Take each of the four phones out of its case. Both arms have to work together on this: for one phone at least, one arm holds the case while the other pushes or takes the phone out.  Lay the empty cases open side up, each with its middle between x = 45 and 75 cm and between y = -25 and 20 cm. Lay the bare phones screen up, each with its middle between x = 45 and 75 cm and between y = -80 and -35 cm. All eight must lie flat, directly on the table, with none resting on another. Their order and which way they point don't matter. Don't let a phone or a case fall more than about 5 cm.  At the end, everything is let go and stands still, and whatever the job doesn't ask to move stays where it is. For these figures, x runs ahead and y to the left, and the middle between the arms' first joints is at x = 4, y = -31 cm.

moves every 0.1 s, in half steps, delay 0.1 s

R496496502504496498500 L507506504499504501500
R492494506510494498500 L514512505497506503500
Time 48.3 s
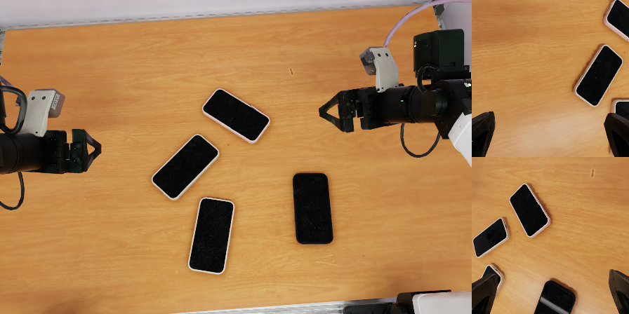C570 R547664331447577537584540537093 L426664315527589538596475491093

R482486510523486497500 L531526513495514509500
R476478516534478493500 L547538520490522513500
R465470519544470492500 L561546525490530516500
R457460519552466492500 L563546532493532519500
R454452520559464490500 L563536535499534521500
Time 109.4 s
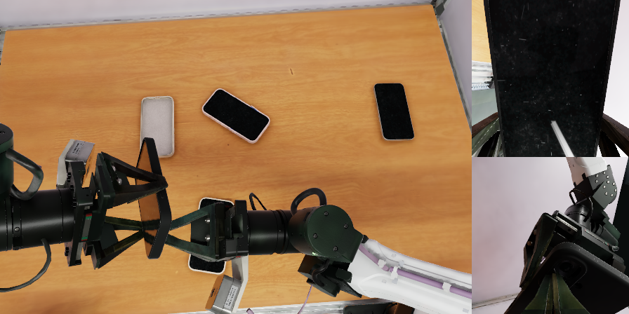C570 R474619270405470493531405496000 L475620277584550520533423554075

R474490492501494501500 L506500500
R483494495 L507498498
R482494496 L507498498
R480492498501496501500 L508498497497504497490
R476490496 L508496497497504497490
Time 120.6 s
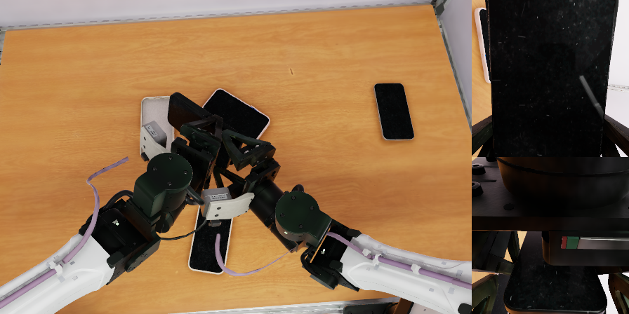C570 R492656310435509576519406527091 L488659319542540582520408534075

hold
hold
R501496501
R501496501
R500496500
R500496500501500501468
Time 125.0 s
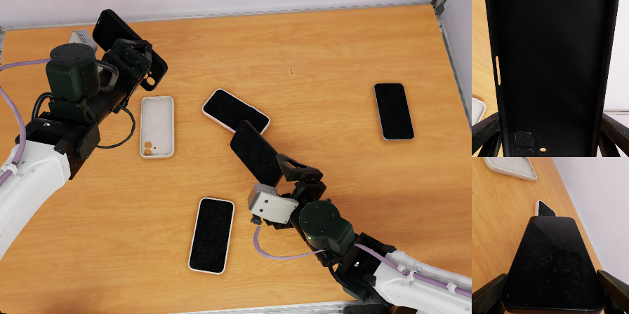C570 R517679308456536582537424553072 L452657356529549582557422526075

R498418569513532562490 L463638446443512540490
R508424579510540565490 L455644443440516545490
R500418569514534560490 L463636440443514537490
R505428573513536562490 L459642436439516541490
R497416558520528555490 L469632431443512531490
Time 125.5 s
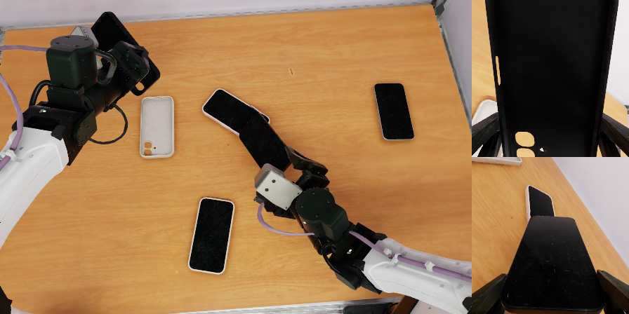C570 R521684314465540585554435553072 L447663357522560577572437529075

R503426569518534559490 L464634430439516535490
R497420561523528552490 L470624430444512527490
R507428571520536558490 L461630425439516533490
R502422562524530550490 L468622423443512525490
R512430572521536556490 L463630420439518533490
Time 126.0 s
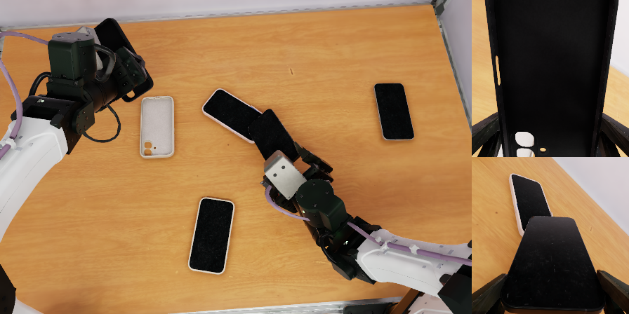C570 R524688318472542586568446549072 L442668357516570570583452528075

R503422564525530549490 L471620420444514524490
R513434570523536555490 L464628416439518530490
R506426561527530547490 L470618416441514521490
R516442568523536552490 L462624412437518528490
R509436558525530543490 L470614413441514521490
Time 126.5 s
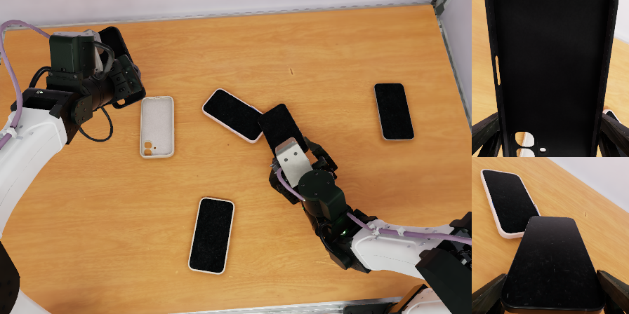C570 R528691323478542588581457540072 L438674357511577563591466525075

R523452563521538548490 L464624405436520527490
R517448555522530540490 L472614407440516520490
R531464560518538545490 L465622400436520524490
R525460552519532535490 L472610402440516517490
R537476554518538539490 L468618398435520521490
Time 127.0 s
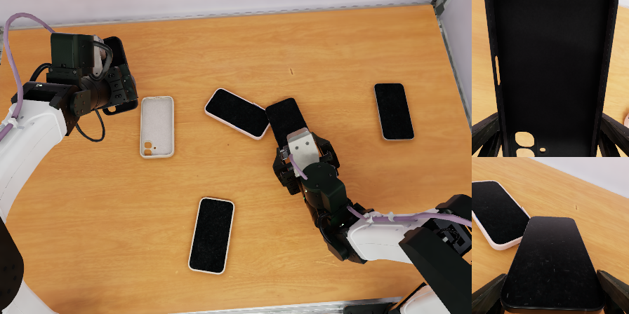C570 R532694328485541590592472528072 L434680355506584555597481518075

R525470543519530532490 L476606400441514516490
R532476550518536539490 L470614395435520519490
R522466543519528532490 L476604397440514514490
R528482546518530531490 L476612395435514513490
R522480538519524524490 L482602397441508507490
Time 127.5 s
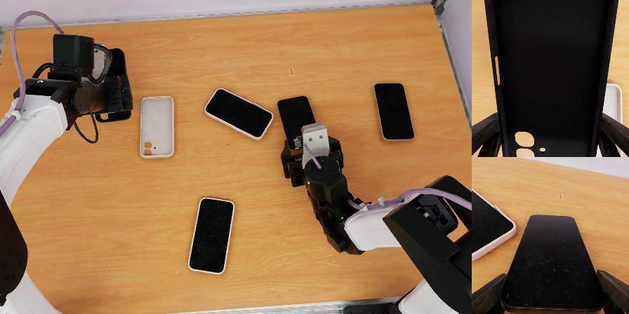C570 R536697332492542590597484517072 L430687354502588547599492511075

R522492535518524522490 L485608394439508509490
R521490528517522517490 L487598394442504506490
R519500524516520512490 L490602394441502504490
R519506521514516508490 L492602396442500503490
R517512517513514507490 L492600396443500501490
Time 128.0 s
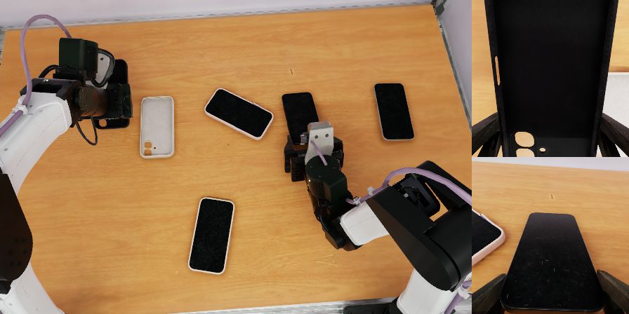C570 R537700334494538592599490511072 L429693352500592540600497508075

R516512515510514507490 L493594394445498500490
R516514512509512505490 L493586394448498500490
R516516510506512503490 L493580397448498500490
R516518507504510504490 L493580397448498500490
R516520504503510503490 L493580397448498500490
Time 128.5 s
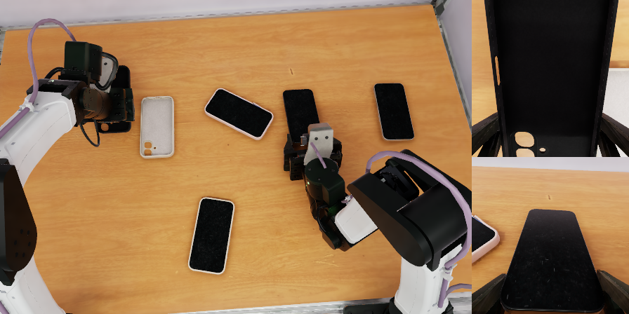C570 R537703336495535594599492509072 L429697352500593537600497507075

R516524504501510501490 L493580394448498500490
R516522501500510500490 L495572395450498500490
R516520501500508500490 L493568397450498500490
R516516498497508500490 L493568397450498500490
R516516498497508500490 L493566397450498500490
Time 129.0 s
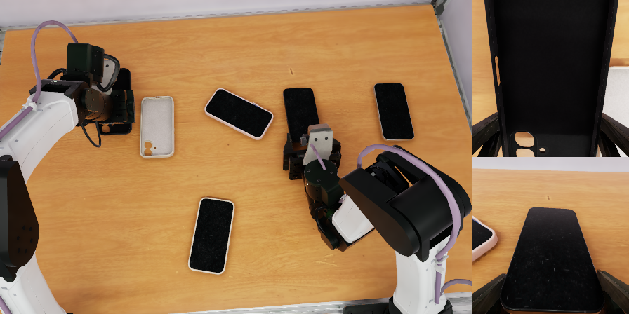C570 R537704336495533594599493508072 L429699351500593536600497507075

R516516498497508500490 L493566397450498500490
R516516498497508500490 L493566397450498500490
R516514498497508500490 L493562400453498500490
R516514498497508500490 L495552407458498498490
R514512497496506499490 L498538418465498499490
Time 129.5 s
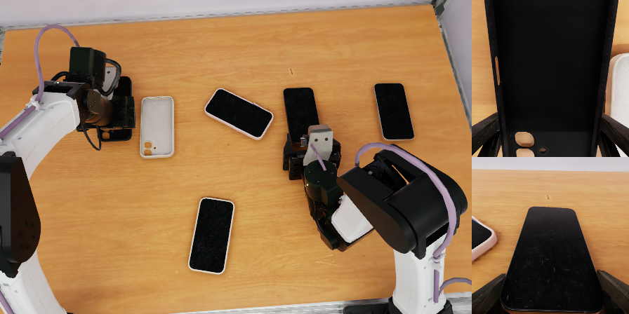C570 R537704336495533594600494508072 L428704347499596528600499508075

R514510497497506497490 L500526434470500499490
R513508498497506497490 L500516450479500499490
R511506497 L502510463484500499490
R506504497 L502506472487500499490
L501502482492500500490
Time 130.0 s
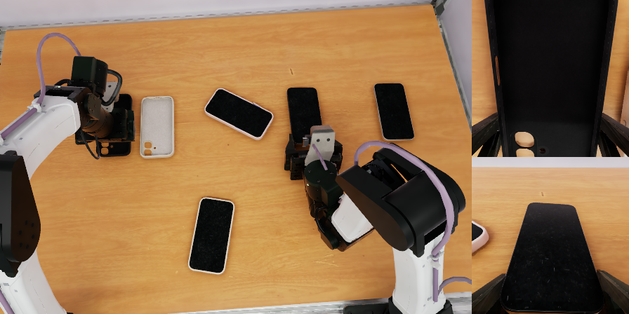C570 R539705336498534594600494504072 L428707340499598519600499508075

L501502484493500499490
L501500496
hold
L502498504
L502498504
L502498504
L502498504
L502498504
L502498504
L502498504
L502498504
R499500499500500497516 L502498504503500500516
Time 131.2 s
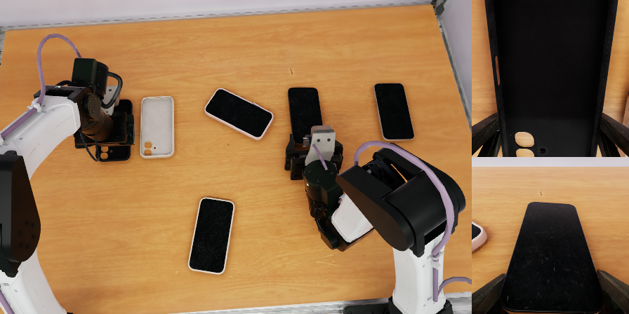C570 R539705336498534594600494504072 L428707338499599515600500508075

R501500499500500497516 L502498504503500500516
R501500499500500497514 L502498504503500500514
R493502499 L499498504
R491502497499494499500 L497498503
R493502499499494499500 L497498503
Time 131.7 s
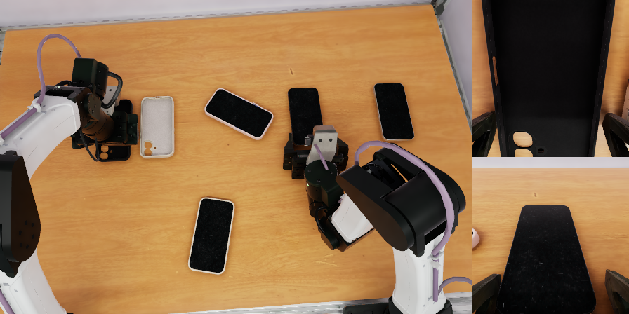C570 R541705336501533594600493501086 L428707338500599515600499508089

R493494499499494499500 L497490506
R491486497499494499500 L497482506506500503500
R491456495499494501500 L499452510513500501500
R490424493500494503500 L499422516521500501500
R482394496506490503500 L512400514527500498500
R472382498510484501500 L522388512530500498500
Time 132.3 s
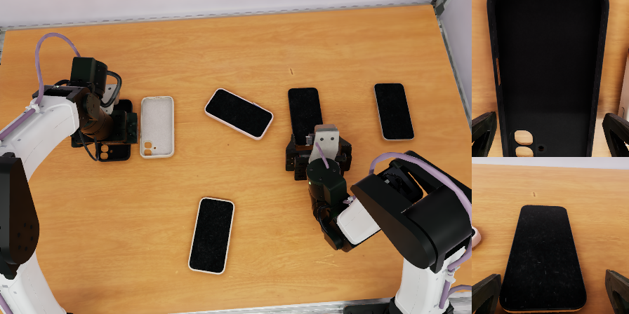C570 R541697335501534594600491502087 L428703339500598519600498508089

R457404495510472493500 L544412497523502497500
R443430493508460483500 L565446481511504497500
R430440492511452477505 L577476466501506496500
R422436495518448476505 L581488458498506496500
R418422496526446478500 L575486453497504494500
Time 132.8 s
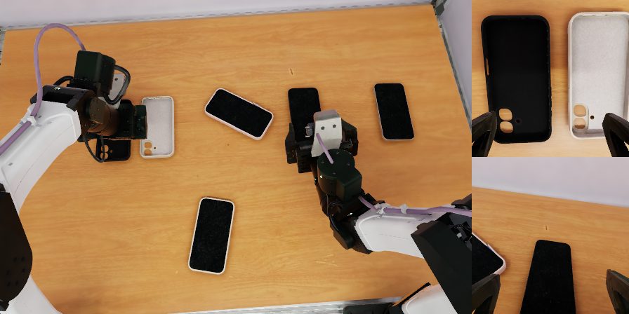C570 R537683335490530595596479517091 L439694337504597526600495504089

R415410496532446481500 L574480451500502494500
R416402495536446482500 L572476450500502494500
R416394492541446483500 L571478446497502494500
R418388491546448483460 L568482443497504494500
R419386486548448485460 L565484438496504496500
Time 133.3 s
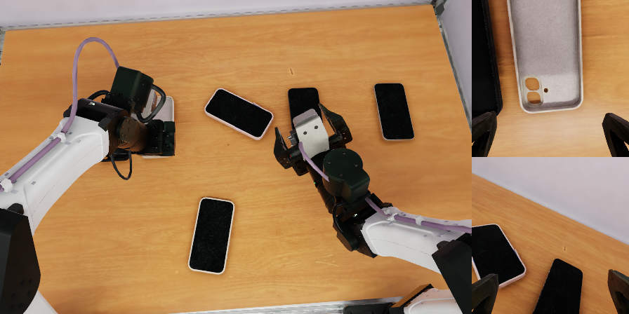C570 R528675333469523592583460538077 L454694328507597523600492499089

R420382482551450485460 L562486432496504496500
R424376478555450486460 L562484432496504496500
R427372475558452489460 L559484429494502494500
R430374469559452487471 L555484428494502494500
R433374466561454489490 L552486422493502496500
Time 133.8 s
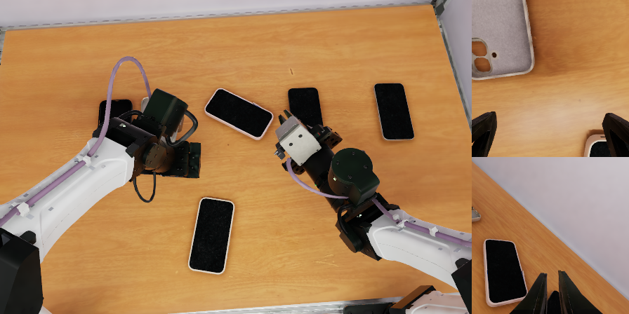C570 R520664330451512586565439546000 L467694316511598519599490495089

R437372462562456490500 L550486421493504496500
R441372458565458490500 L547486418491504497500
R444374452565458490500 L543488417493504499500
R446374449566460491500 L537488414493502499500
R449374446568462493500 L535490411492502500500
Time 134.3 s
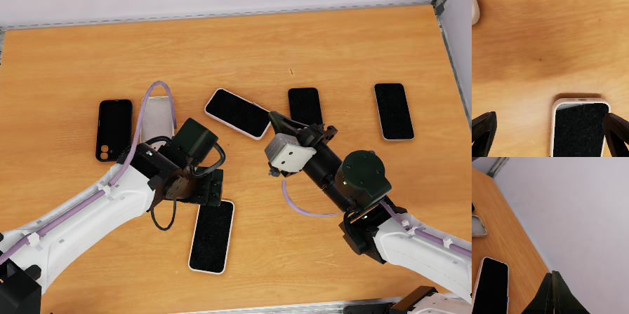C570 R514652325435499576546420538000 L478694302513598515599489490089

R455376443568462493500 L529490412492502500500
R457378440569464491500 L528490413492502500500
R462380436571466493500 L519492413492502500500
R466382434569468494500 L515492420492502500500
R470402447554472499500 L506490445
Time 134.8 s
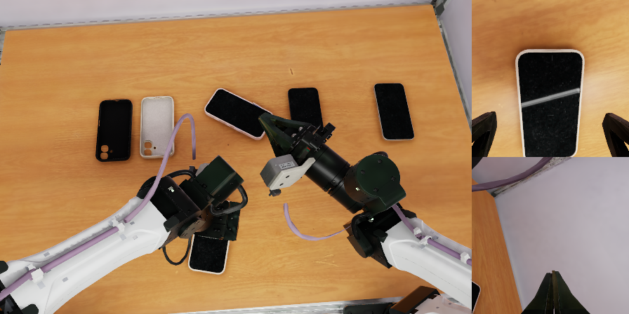C570 R509640317423486562531406518000 L485694286514599510598488486089

R475408448551474499500 L499490463
R478412451548478502500 L495492476
R480416451548478502500 L492492479
R483420457540482505500 L494492480
R485424461537482505500 L493490485
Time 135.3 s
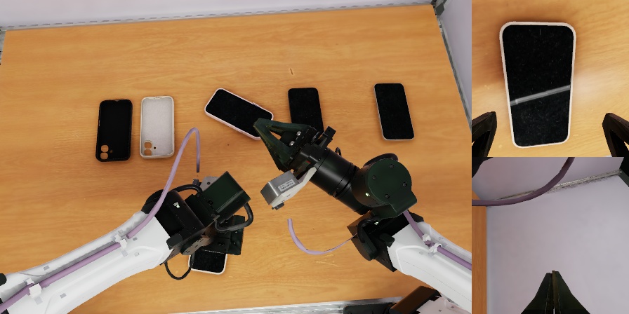C570 R507633312417480552523403501000 L486694282514599508598487487089

R486428465533484506500 L491490489
R486430465531484508500 L491490489
R488434466530484506500 L491490489
R489434465530484506500 L491490489
R489436468526486508500 L491492492
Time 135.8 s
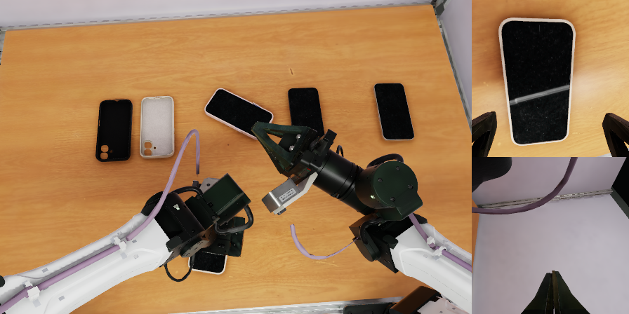C570 R506630309414478546521403491000 L486694281514599508598487487089

R491438472523488508500 L494496494
R491442475521488509500 L496500496
R491446478519488509500
R490450479516490510500
R491450480514490511500
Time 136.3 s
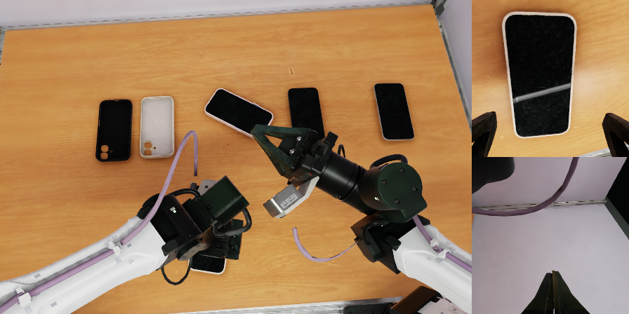C570 R506628307413476543520403487000 L485693280514599508598488487089

R492450482513490510500
R492450482513490510500
R494454483513492510500
R497470486509494508500
R498486490502496504500
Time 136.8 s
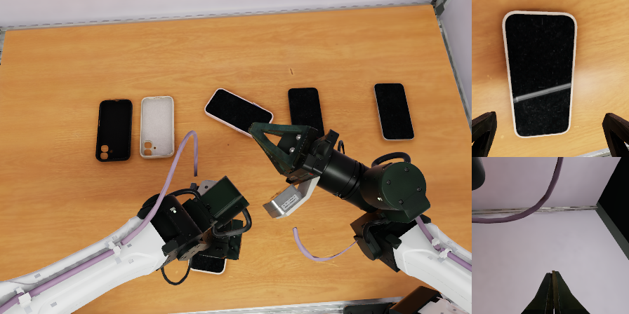C570 R505622305412470538524405481000 L485693280514599508598488487089

R500498497
hold
R500506503
R499506504
R499506504
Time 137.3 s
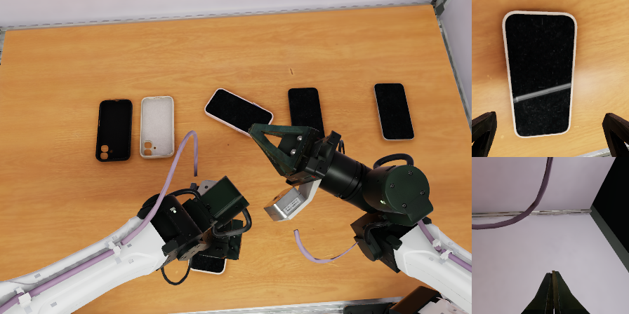C570 R505621304412469537526405481000 L485693280514599508598488487089

R499506504
R499506504
R499506504
R500504503
R500504503
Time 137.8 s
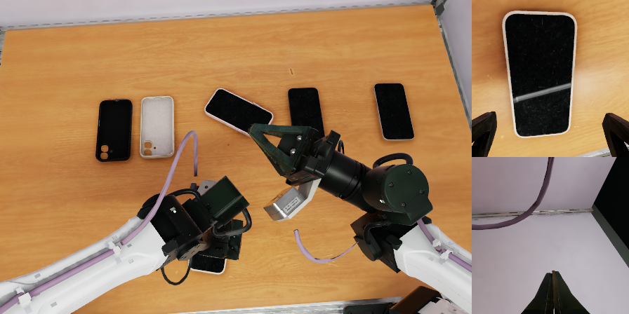C570 R505621305412470537525405482000 L485693280514599508598488487089

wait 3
L500510500497500503500
L499520499496500507500
L497540494492500512500
L497556492488500516500
L496560490486500517500
L498552493489500514500
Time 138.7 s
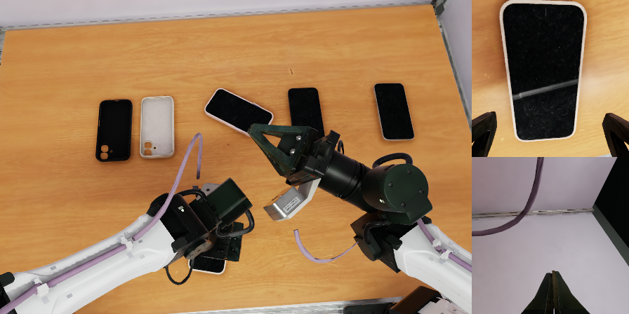C570 R505622305412470537525405482000 L484699279507600502599493487089

L501538496493500510500
L504528498496500507500
L504524501496500507500
L504524501496500507500
L503522503496498507500
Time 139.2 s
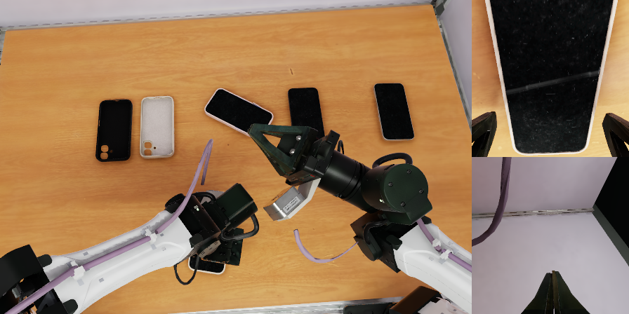C570 R504622305412470537525405482000 L483705277501600498599499487089

L504520504
L507516504497500503500
L509512505
L509508505
L509506505
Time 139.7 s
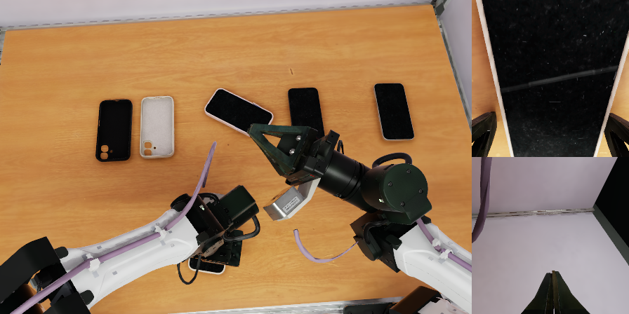C570 R504622305412470537525405482000 L482708276499600496599501487089

L510502507
L510502507
L509502505
L507502504
L503502503
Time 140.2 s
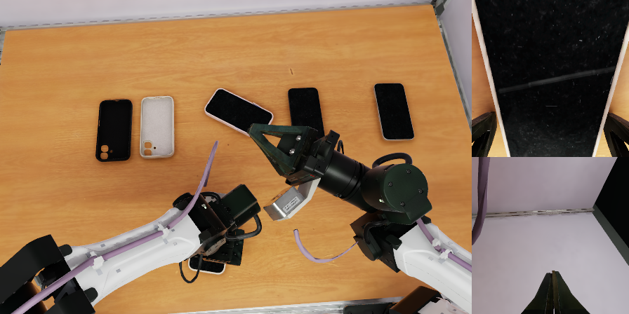C570 R504622305412470537525405482000 L483708277499600496599501487089

hold
hold
hold
hold
L499502499499500501470
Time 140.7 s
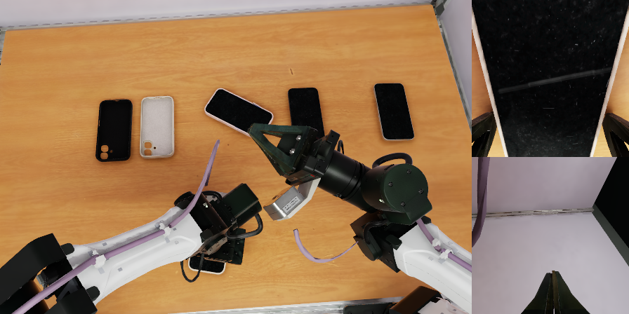C570 R505622305412470537525405482000 L484708277499600496599501487089

L499502499499500501470
L497502500499500501480
L494502497500500503486
L494502497500500503486
L494502497500500503486
L497494500503500500490
L499488501503500497490
L506462506510498490490
L512436511515498481490
L516408515515494473490
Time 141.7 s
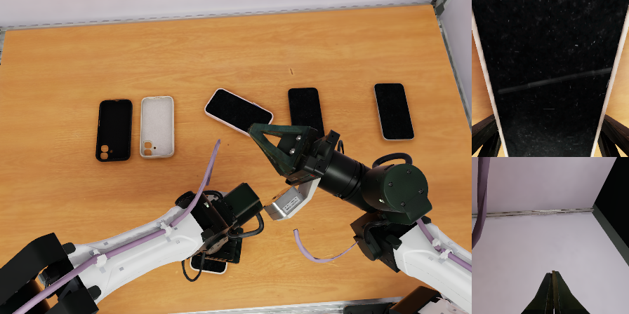C570 R505622305412470537525405482000 L484708277500600496599500487075

L520380522516490463490
L523390522513490466490
L520388522505482463490
L519388524496474460490
L520400519495478462490
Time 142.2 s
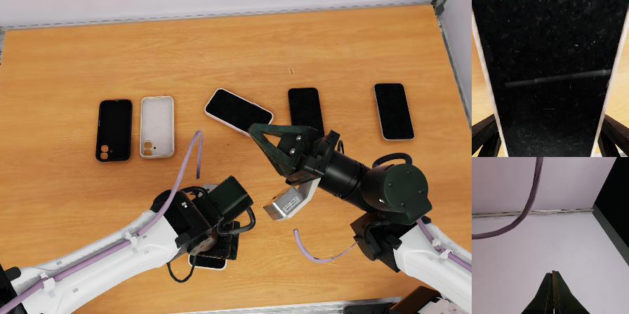C570 R505622305412470537525405482000 L484696279511599499599489494075

L523382522496474455490
L525370521495474451490
L526384516495478456490
L523372519496476452490
L522368515493476449490
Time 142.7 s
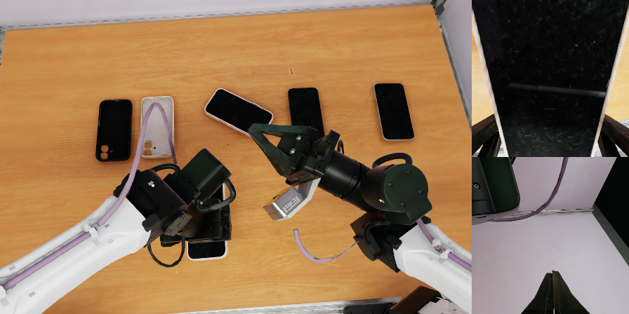C570 R505622305412470537525405482000 L484684282526596496596475511075

L520380508495480453490
L516368510496480449490
L517360508496480446490
L518370504496484449490
R494500494500498500500 L514360502497482445490
